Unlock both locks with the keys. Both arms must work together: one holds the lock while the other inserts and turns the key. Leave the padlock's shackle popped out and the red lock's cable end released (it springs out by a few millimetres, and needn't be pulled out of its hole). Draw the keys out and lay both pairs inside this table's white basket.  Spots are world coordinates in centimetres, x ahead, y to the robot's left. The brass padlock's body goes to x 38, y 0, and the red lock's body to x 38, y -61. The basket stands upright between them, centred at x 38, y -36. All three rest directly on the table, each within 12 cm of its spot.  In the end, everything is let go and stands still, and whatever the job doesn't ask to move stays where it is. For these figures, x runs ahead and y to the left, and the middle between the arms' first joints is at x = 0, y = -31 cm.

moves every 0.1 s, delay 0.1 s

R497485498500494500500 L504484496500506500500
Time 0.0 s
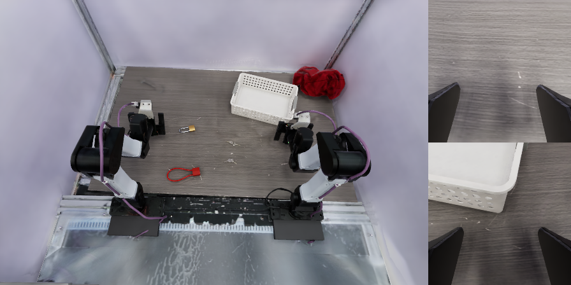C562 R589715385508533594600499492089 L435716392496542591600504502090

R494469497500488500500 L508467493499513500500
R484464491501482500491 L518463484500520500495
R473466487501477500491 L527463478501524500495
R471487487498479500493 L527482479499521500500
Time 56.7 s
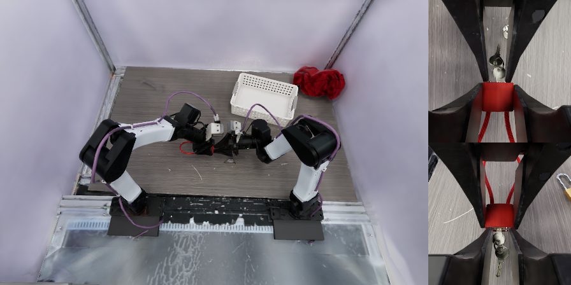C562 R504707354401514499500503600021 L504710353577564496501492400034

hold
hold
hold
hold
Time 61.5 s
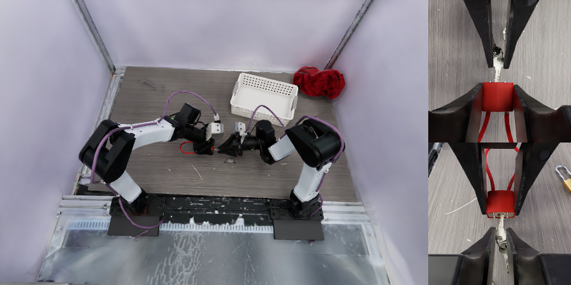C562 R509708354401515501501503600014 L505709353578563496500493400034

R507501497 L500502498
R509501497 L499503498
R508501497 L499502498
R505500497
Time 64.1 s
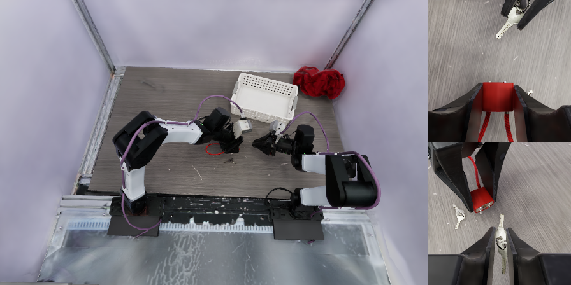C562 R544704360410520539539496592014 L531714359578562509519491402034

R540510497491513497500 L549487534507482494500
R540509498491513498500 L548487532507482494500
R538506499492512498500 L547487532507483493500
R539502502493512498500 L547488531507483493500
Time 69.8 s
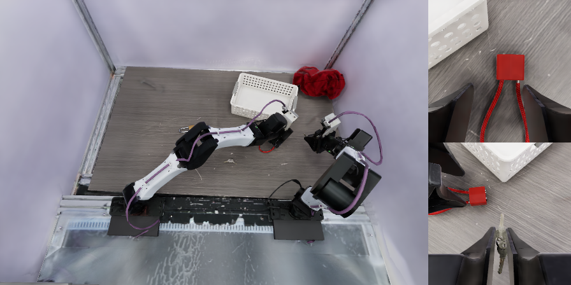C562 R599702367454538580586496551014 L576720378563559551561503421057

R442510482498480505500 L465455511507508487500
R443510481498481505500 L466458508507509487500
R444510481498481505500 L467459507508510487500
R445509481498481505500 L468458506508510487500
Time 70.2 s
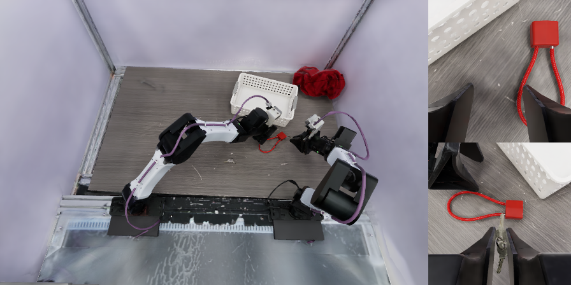C562 R584704365439538570574497567014 L560719381565558548559501419057

R447507483499482505500 L468458507509510487500
R448507484499483505500 L467459507509510487500
R449507484499483505500 L466462506509510487500
R451506486499484504500 L465464505509511488500
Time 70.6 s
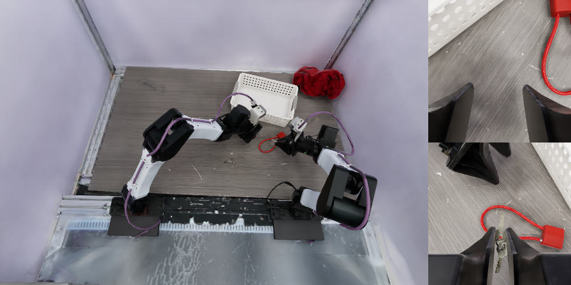C562 R567705362425536556559498580015 L546718382569556545555499416057

R453506487498484503500 L465466504509511488500
R454508487497485503500 L465467504509511489500
R455511487497485502500 L465468503509511489500
R457512489497486501500 L465469502509511490500
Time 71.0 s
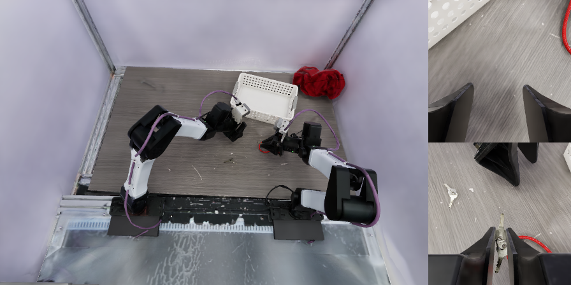C562 R551705360415533540542498591015 L532718383573554541551497414057

R457511489498487501500 L464471501509512490500
R457510490498487501500 L463473501509512490500
R457507493499487501500 L463475500509512490500
R472504498500492500500 L463477499509512491500
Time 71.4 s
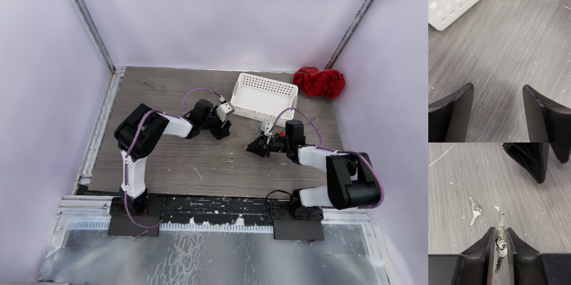C562 R537708355408533523524501597015 L518718385577552538547495412057

R486500504501497500500 L463478498509513492500
R497497506 L463478498510513492500
R500499504 L462479497509514492500
R500500503 L461482495509514492500
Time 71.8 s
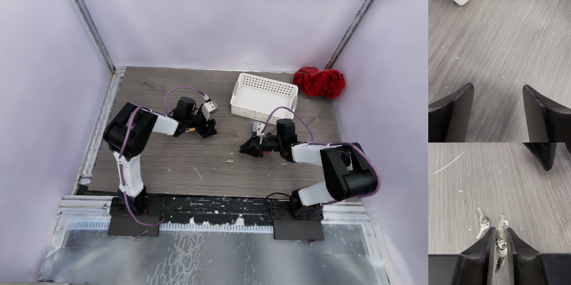C562 R531708355407532517518501598015 L504718387580549535542494410057

R500501503 L464484493508514493500
R500501502 L476486490506512494500
R501501502 L481487487505512495500
L485487487505511495500
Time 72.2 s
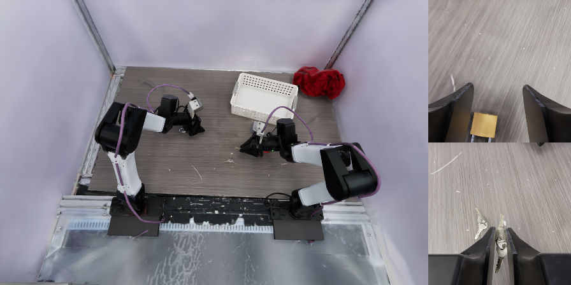C562 R531708356407533518519501598015 L492717389583545532538496408057

L484487487505510495500
L484488489504509496500
L486487489504508496500
L490487489504508496500
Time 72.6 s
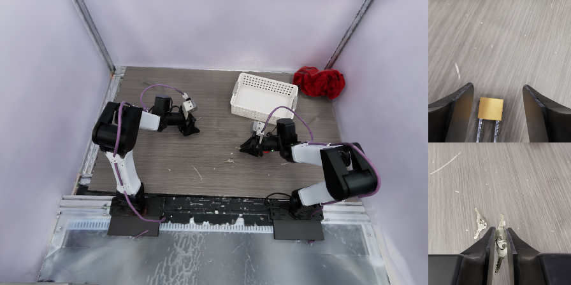C562 R531708356407533518519501598015 L486718389585544529534496406057

L493486491504507495500
L493485492504507495500
L493484493504506495500
L493485493504506495500
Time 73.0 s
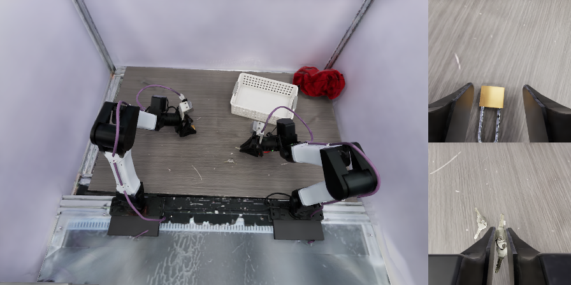C562 R531708356407533518519501598015 L483719388586544526531496405057

L497484494504506495500
L500483495505505496500
L502483495505505496500
L503482496505505496500
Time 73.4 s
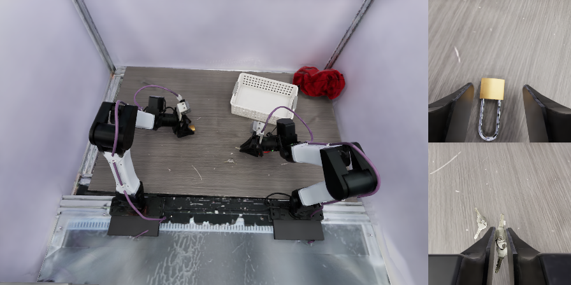C562 R531708356407533518519501598015 L481719387586544525530495405057

L503482496505505495500
L503482497504504495500
L502483498504504496500
L501488498503502497500
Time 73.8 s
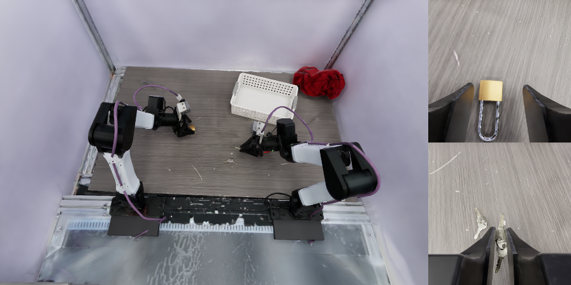C562 R531708356407533518519501598015 L482717387588541524528497404057

L500495498
L500501498
L500504499
L499504499
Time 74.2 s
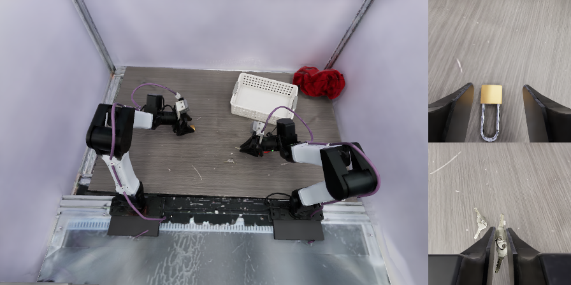C562 R531708356407533518519501598015 L482714387589539524526499403058

L499504499
L499504499
L499504499
L500503501
L500502501
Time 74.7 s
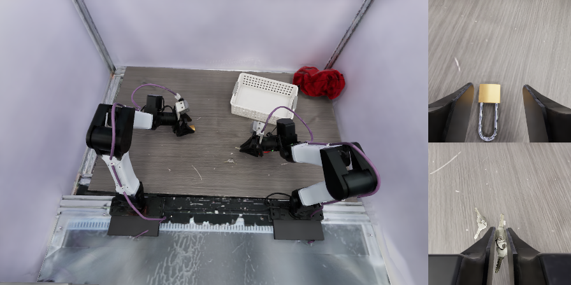C562 R531708356407533518519501598015 L482714386589539523526498403058

L500502501
L499502501
L499502500
L499502500
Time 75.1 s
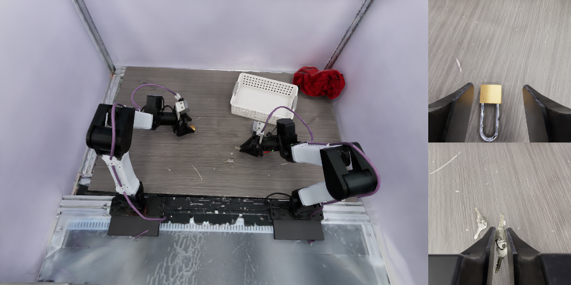C562 R531708356407533518519501598015 L482714386589538524526499403058

L501507506
L502511512499501500500
L502510512
L502511512
L502507509
L501507509503501500500
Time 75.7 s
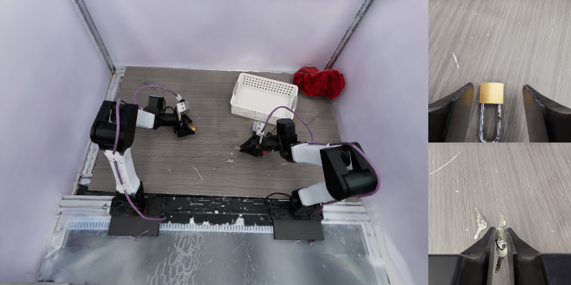C562 R531708356407533518519501598015 L482719387589540522526496404058

L501506508503501500500
L501505507503501500500
L501504507504501500500
L501504507504501500500
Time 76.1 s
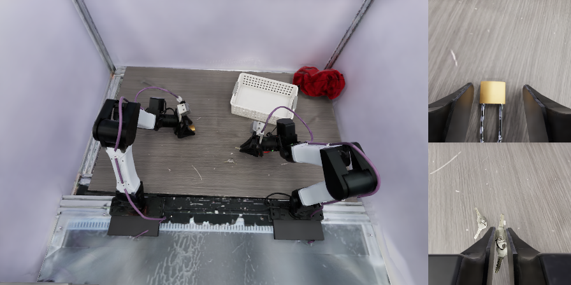C562 R531708356407533518519501598015 L482722388589540522526495404058

L501505506503501500500
L501505505
L501506505
L501504504
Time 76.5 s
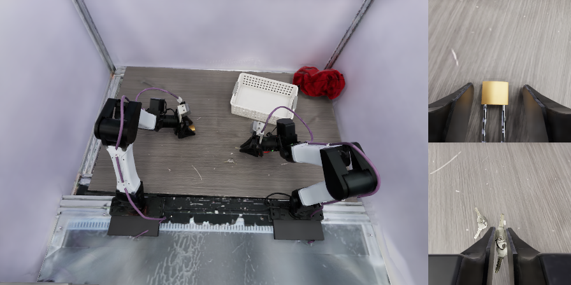C562 R531708356407533518519501598015 L482723388589539522526496404058

L501503504
L500503502
L500503502
L500502502
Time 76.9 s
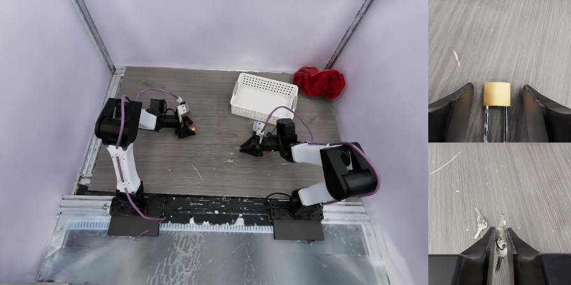C562 R531708356407533518519501598015 L482723389589539523526497403058

L500503502
L500502502
L500502501
hold
hold
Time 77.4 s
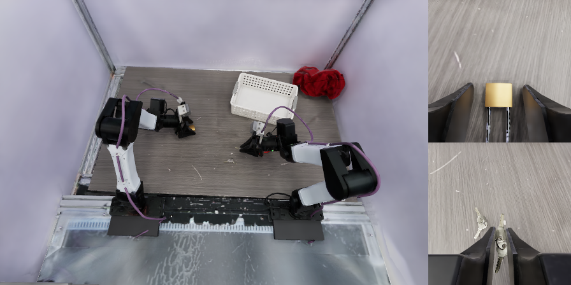C562 R531708356407533518519501598015 L483724389590538523525499403058

hold
hold
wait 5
L500502499499500500460
L500502499499500500460
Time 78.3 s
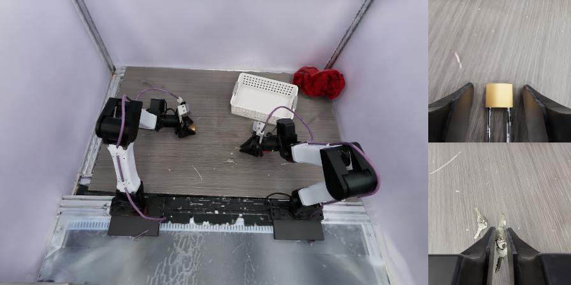C562 R531708356407533518519501598015 L483724390590538522525499403052

L500501499499500500460
L500501498499500500471
L500501498499500500471
L500501498499500500471
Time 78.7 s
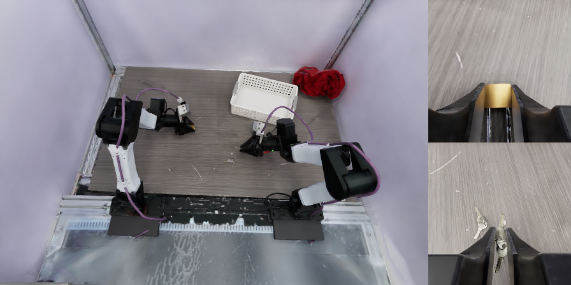C562 R531708356407533518519501598015 L483724390589538523525500403030

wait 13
R492499498500498500500 L502487496499502500490
R484498496500496499500 L503472492499504499490
R482497497500496499500 L504465492500505499490
R478495499500496498500 L512463483502508499490
R479496502500497498500 L520462479508511497490
R481498502500498497500 L523463480511512496490
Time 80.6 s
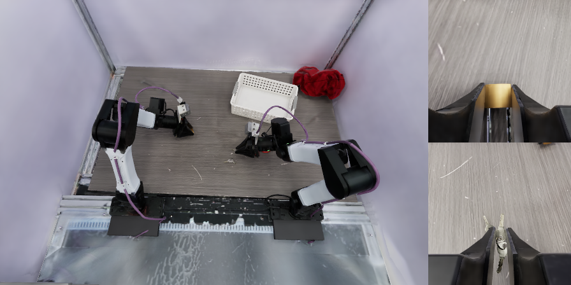C562 R525707353406533511512501599015 L482721384589543517524489404030

R483500502500499497500 L527468473512513495490
R485501504500500497500 L528472469512514494490
R487501505500500497500 L527473471512513494490
R486500506500500497500 L529471472513514493490
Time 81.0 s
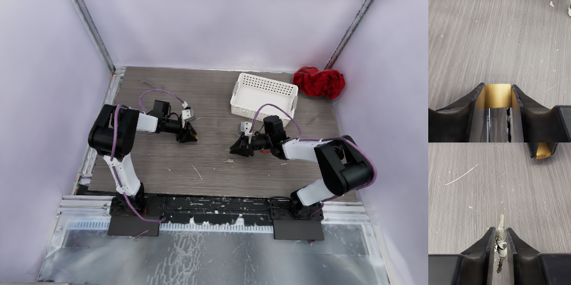C562 R520707353406534506507501600015 L487719373590544508515487402030

R486500505500500497500 L529469476514513492490
R486500504 L527469477513512491490
R491501504499501498500 L522471487513510491490
R493501505 L521471493513508491490
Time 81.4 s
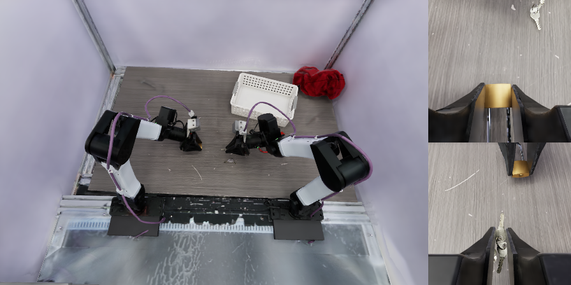C562 R516707353406535503504502600015 L493718361590543499505487401030

R495500506 L520471496513508491490
R494500505 L520472494512508491490
R494499505 L519472496512507491490
R494499505501502499500 L518472498512506491490
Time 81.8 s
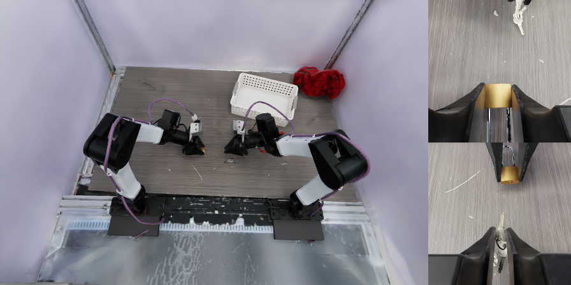C562 R515707353407536502504503600015 L495717357590543496501488401030

R495498507502503499500 L515474502512505491490
R495498507502503499500 L516474505512504491490
R494498506502503499500 L517474506512504491490
R493498507502502499500 L518474505512504491490
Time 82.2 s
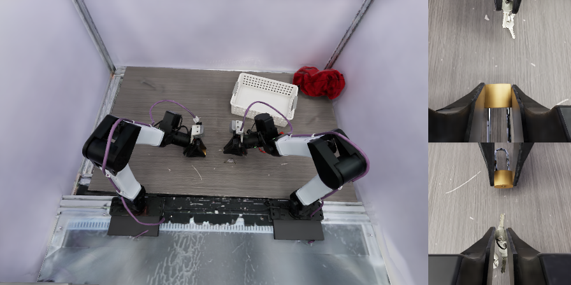C562 R514708353407536502504504600015 L497716354590542493499487401030

R492497507502502500500 L519474505512503492490
R493497507503503500500 L517475507513503492490
R495498506503503500500 L514475509513502492490
R495497507503503500500 L512475512513501492490
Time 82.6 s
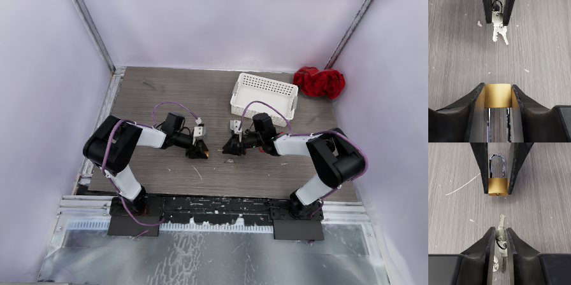C562 R513708353407537502504505600015 L499716351591541491497487401030

R497497507503503500500 L510476512513501493490
R497497507503503500500 L510476512513502493490
R497497507503502500500 L510476512513502493490
R497497506503502500500 L510478512512502493490
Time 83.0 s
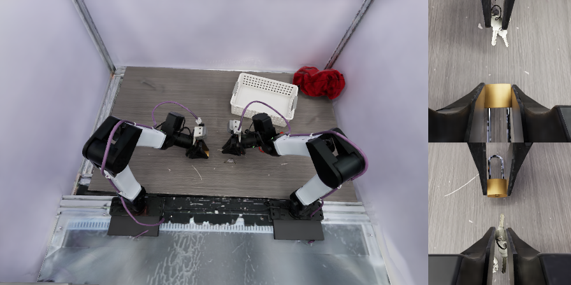C562 R512708353407537503505504600015 L500715352591540492497488401030

R498497505 L508483510510502494490
R498498503 L506489507507501496490
R499498502 L504493505504501497490
L503495502502501498490
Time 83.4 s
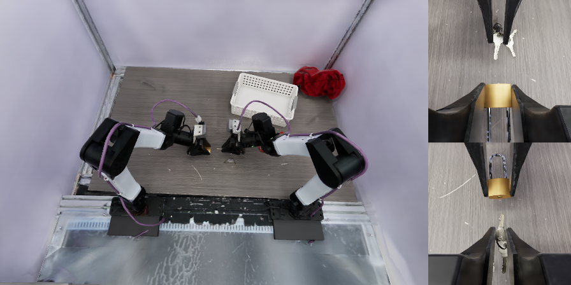C562 R512708355407537505506502600015 L502711354593537495496497400030

L501497501
hold
hold
hold
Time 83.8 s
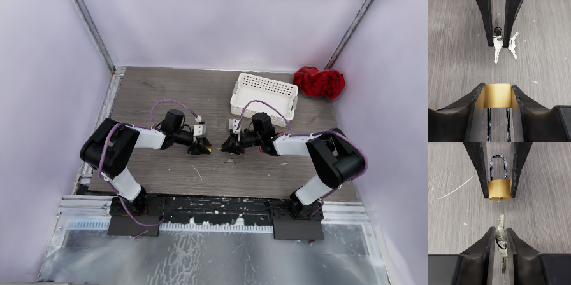C562 R511707355407537505506501600015 L502710354593536495496498400030

hold
hold
hold
hold
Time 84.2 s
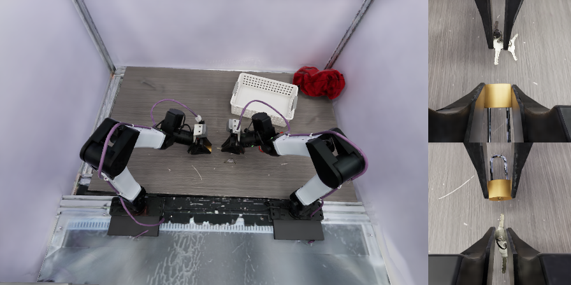C562 R511707355407537505506501600015 L502710354593535495495499400030

hold
L499502499
L502501500499503501490
L505500500499506501490
L507500500500507501490
L507504499499509501490
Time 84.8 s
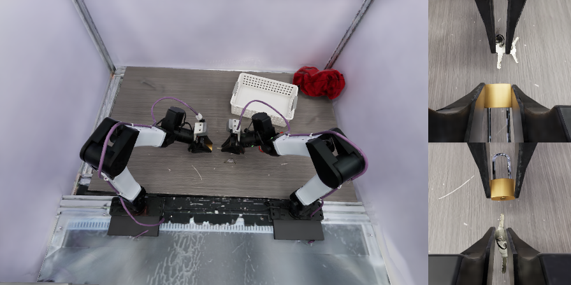C562 R511707355407537505506501600015 L503707356594535493493500400030

L506510494497510502490
L505512493496510502490
L503511492497507502490
L501511491497505502490
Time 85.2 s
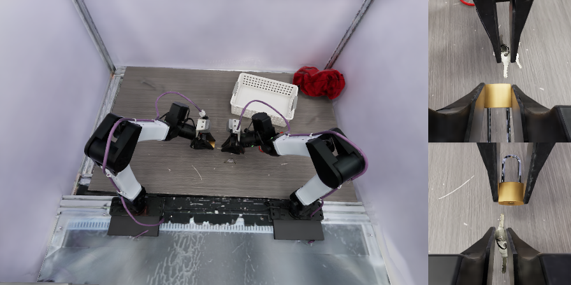C562 R511707355407537505506501600015 L506706357593534488486501401030

L500511491497503502490
L500510493497502502490
L500509494497502501490
L500509495498502501490
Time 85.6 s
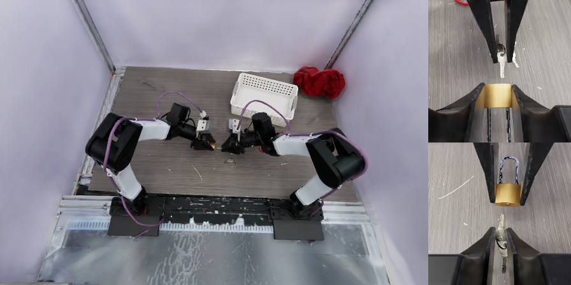C562 R511707355407537505506501600015 L506707356592535485484500401030

L500508495
L500505497
L500502498
hold
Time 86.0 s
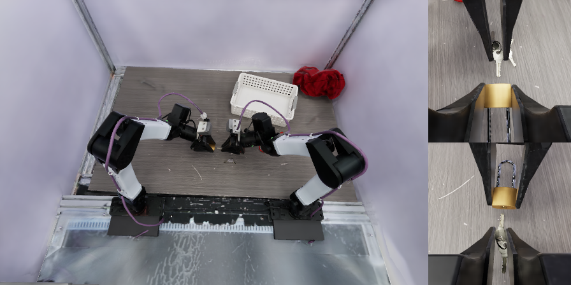C562 R511707355407537505506501600015 L506709355592536483482499402030

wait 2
L501500500
L503499499
L504499499
L506498499
L506498501
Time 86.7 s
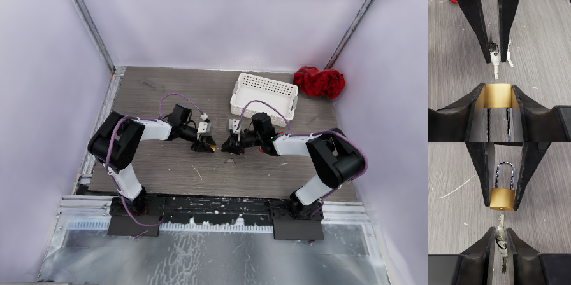C562 R512707355407537505506502600015 L506709355592535482481499402030

L506498502
L506498504
L506499505
L504499506
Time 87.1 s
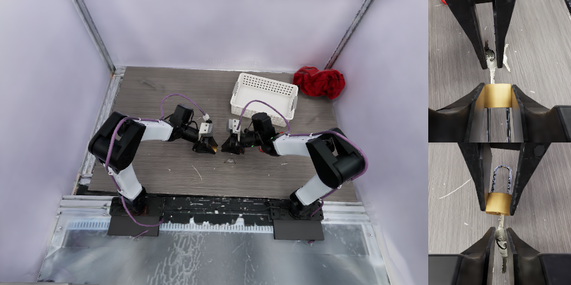C562 R511707355407537505506502600015 L508709353592535480480498402030

L504499506
L503498507502497500490
L503498507502497500490
L503498507502498500490
